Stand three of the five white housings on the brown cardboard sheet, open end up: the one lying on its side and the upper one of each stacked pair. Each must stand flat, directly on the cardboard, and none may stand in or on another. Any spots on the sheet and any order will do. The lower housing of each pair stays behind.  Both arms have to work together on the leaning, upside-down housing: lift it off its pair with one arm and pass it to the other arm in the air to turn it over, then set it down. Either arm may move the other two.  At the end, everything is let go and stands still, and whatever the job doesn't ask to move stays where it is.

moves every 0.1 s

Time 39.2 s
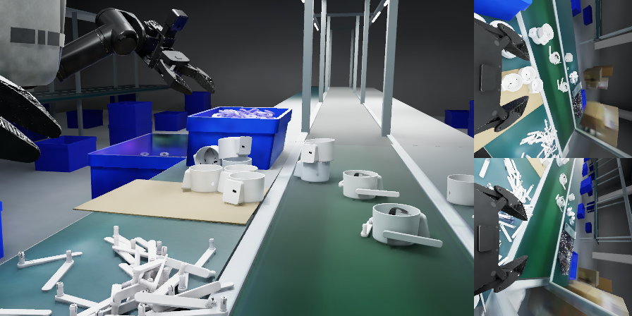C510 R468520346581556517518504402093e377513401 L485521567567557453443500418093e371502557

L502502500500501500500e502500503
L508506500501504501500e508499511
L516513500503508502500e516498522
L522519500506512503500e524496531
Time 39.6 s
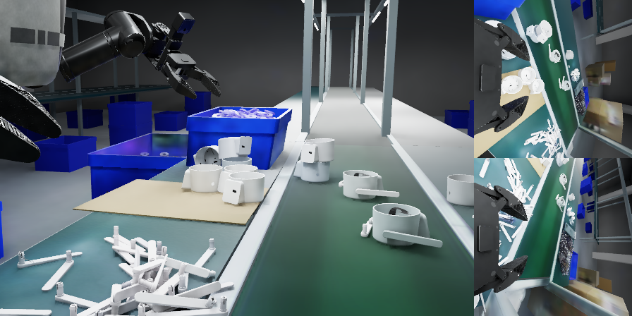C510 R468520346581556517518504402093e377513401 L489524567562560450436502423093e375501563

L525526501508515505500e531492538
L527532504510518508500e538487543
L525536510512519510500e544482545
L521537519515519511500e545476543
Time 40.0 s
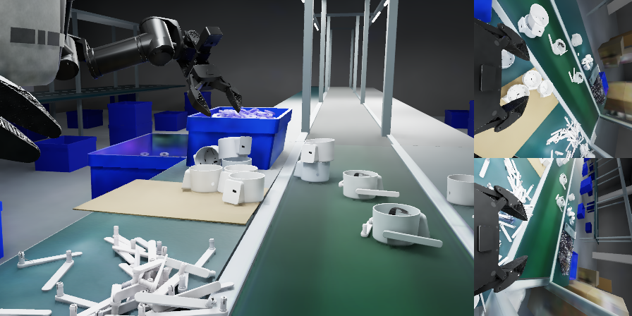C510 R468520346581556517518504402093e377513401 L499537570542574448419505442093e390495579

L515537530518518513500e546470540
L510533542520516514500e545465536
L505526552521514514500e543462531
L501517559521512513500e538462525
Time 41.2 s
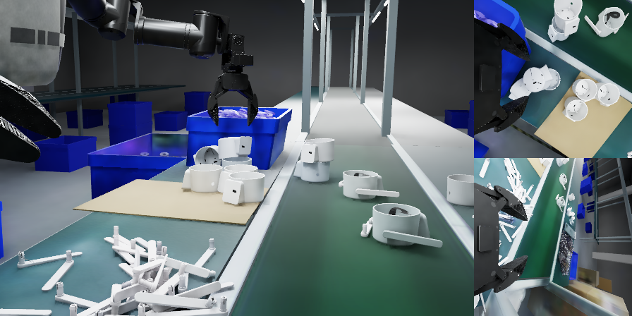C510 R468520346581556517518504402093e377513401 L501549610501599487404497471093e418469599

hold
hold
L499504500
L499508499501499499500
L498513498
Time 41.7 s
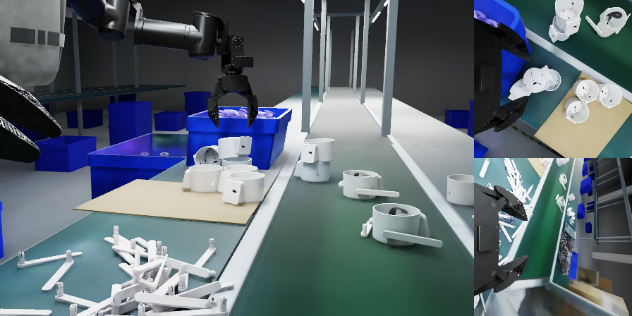C510 R468520346581556517518504402093e377513401 L501550611502599488404498471093e418469598

L497515496
L497516497500500499500
L499510498
L498511498
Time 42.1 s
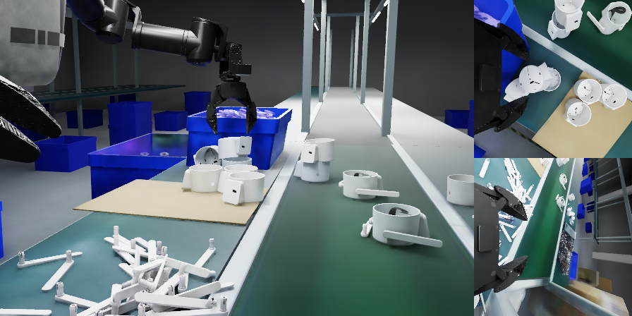C510 R468520346581556517518504402093e377513401 L501555609503599488404499471093e417471598

L499513498
L498515497500499500500
L499515497
L500515498
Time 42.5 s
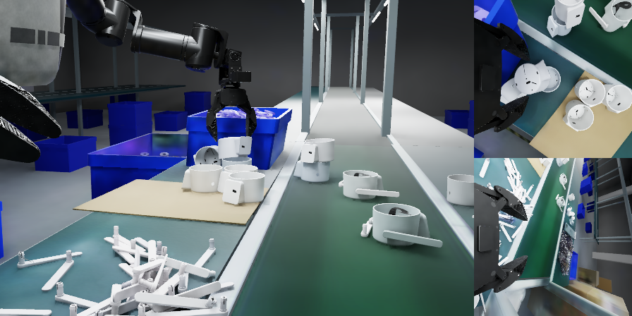C510 R468520346581556517518504402093e377513401 L501561609503599488405500470093e417473597

L500514498
L499512498
L499510498
L500506499500500500460
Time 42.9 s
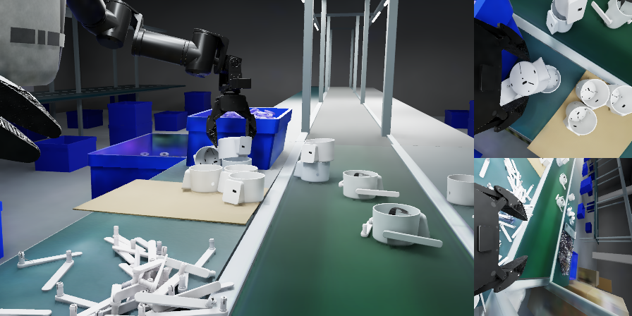C510 R468520346581556517518504402093e377513401 L501565608503599488405500470090e418475596

L500503499500500500460
L500501499500500500460
L500501499500500500460
L500501499500500500460
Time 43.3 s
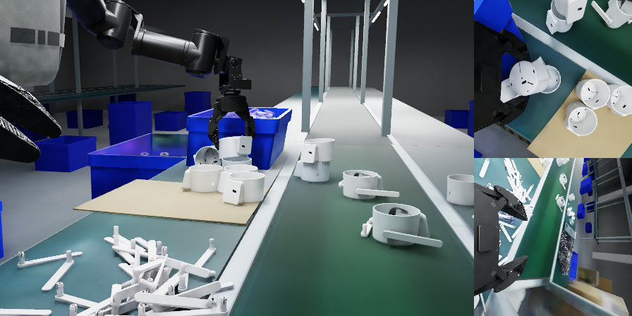C510 R468520346581556517518504402093e377513401 L501565608503599489405500470084e418475596

L499501499500500500460
L499499499
L500497499
L500487499
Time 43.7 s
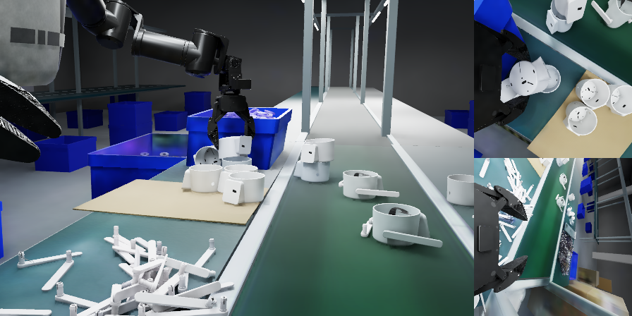C510 R468520346581556517518504402093e377513401 L500565608503599489405500470084e418475596

L500477498499500501490
L501464492494499502490
L500457487491498502490
L501453484488498503490
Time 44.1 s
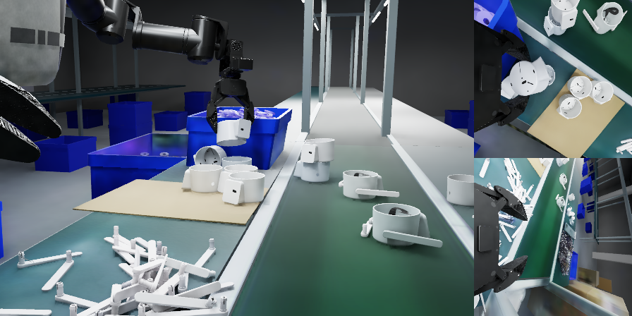C510 R468520346581556517518504402093e377513401 L499553604500598481405494469084e417472597

L500453480486498504490
L502464487490498502490
L503476492494498501490e504481507
L501488495497499501490e503483506
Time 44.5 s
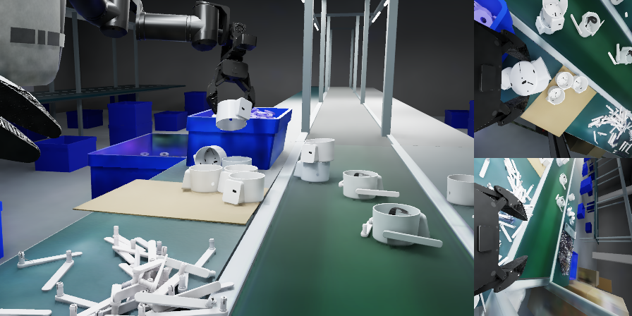C510 R468520346581556517518504402093e377513401 L499538597496593465407484468084e418467599

L500495502
hold
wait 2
L500504490497499500490e500503499
L497515463489496502490e499514495
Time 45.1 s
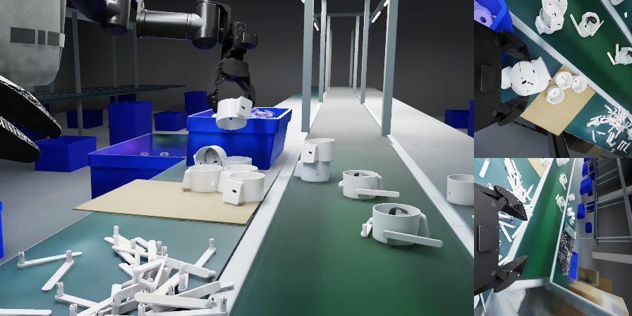C510 R468520346581556517518504402093e377513401 L499539594496592461408482467084e419467599

L493528425479494505490e499529488
L490532388471494509490e501541480
L487524359466496513490e507547473
L483507343464499515490e512548466
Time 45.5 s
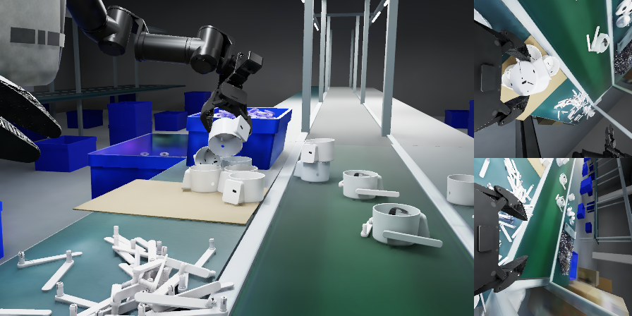C510 R468520346581556517518504402093e377513401 L494549547489567426416454471084e420482591

L476489343466504516490e516544462
L470475360472509516490e519536462
L471470390479510513490e519526468
L480477433487507507490e512515479
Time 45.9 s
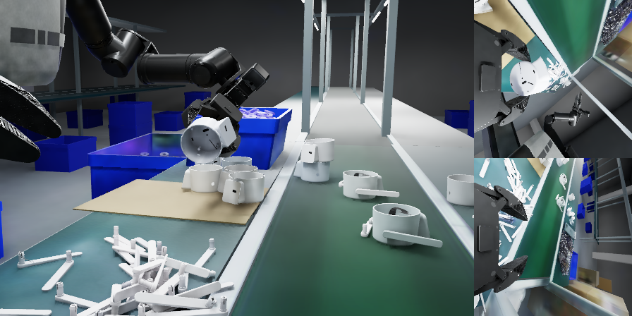C510 R468520346581556517518504402093e377513401 L482540497470532410427432499084e426495578

L492490473495503502490e505506491
L499498494
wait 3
R501500501e500500500
R504501504501499499500e500500500
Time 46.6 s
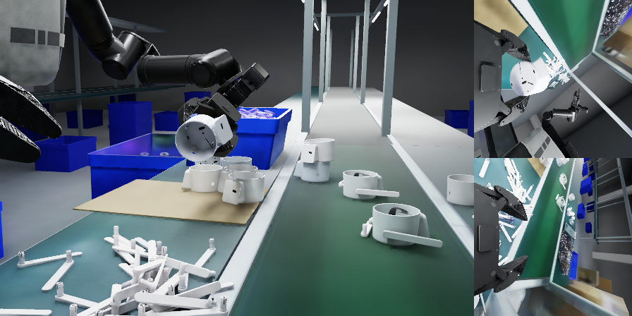C510 R468520347581556518518504402093e377513401 L481539493469530410428431502084e427496576

R509502510501497498500e499500501
R513504515502496498500e498500501
R517505521504495497500e498500501
R520505526505494496500e498500501
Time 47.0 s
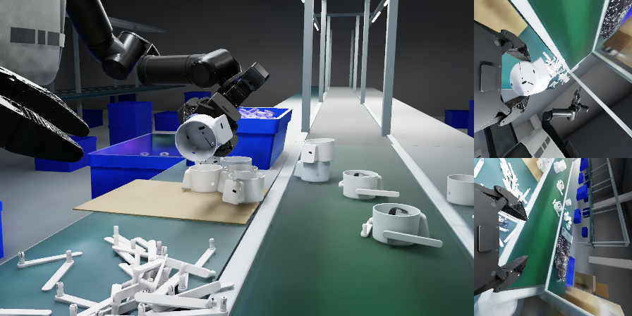C510 R474521353582551524524507403093e376513402 L481539493469530410428431502084e427496576

R522505531506493495500e497500502
R523505536507492495500e497500502
R524505540508492495500e496500502
R525504545510492494500e495500503
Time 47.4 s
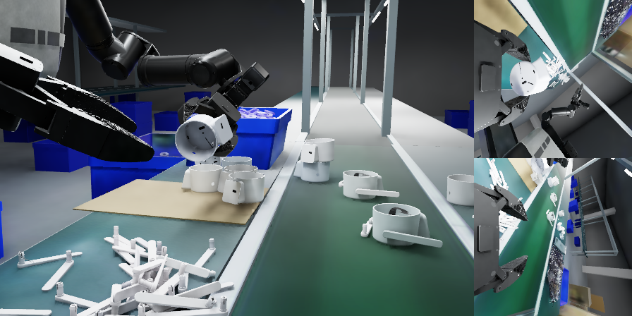C510 R485522368583540538535514408093e375514403 L481539493469530410428431502084e427496576

R524504549511493494500e494500504
R522504552513493494500e494500504
R520502556515493495500e494500504
R517502557517494496500e494500504
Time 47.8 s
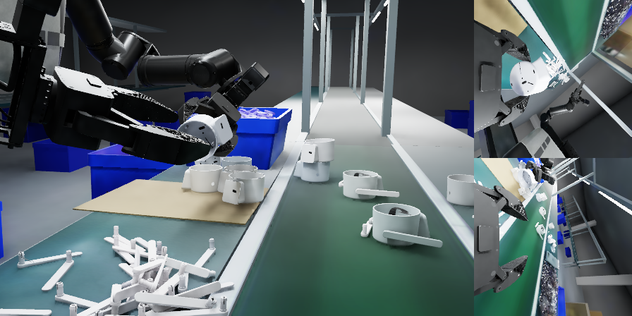C510 R494521390582523552546528416093e373514404 L481539493469530410428431502084e427496576

R515500558518495497500e494500505
R512501557520496499500e493500505
R510500557521497500500e493500505
R507501555523498503500e492499505
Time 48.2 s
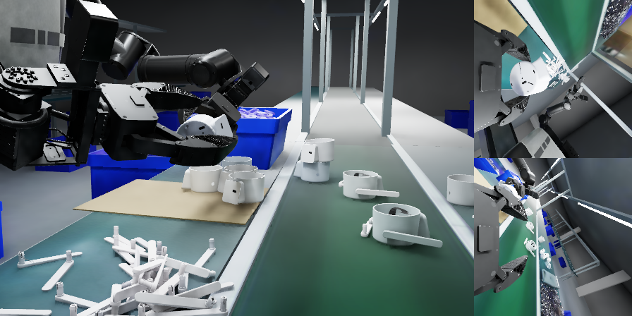C510 R500520412580504559550550429093e370513406 L481539493469530410428431502084e427496576

R504502554524498505500e492499505
R501504551523498507500e492499505
R499507549523499509500e492499505
R498509546524499511500e492499506
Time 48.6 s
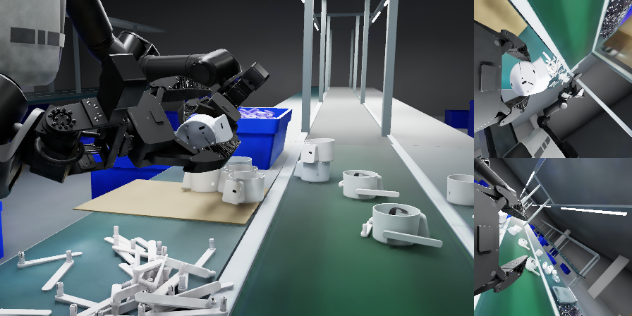C510 R501520432580491559544576452093e367513408 L481539493469530410428431502084e427496576

R495514545524499514500e492499506
R494516542523499515500e491499505
R491519543522499517500e491498505
R489522542521498518500e491498505
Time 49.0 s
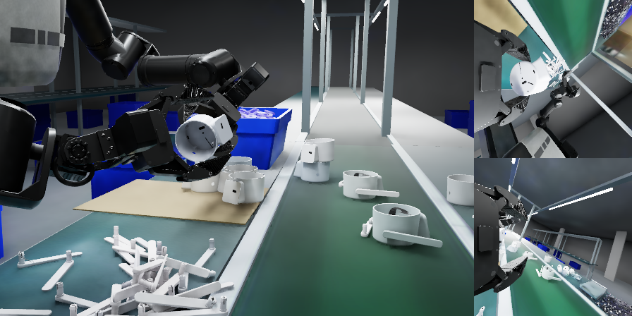C510 R500526449582489556525595482093e364513411 L481539493469530410428431502084e427496576

R486523542520497519500e492498506
R484526540518497520500e492498505
R481525540518497520500e491498505
R479526540516496520500e492498504
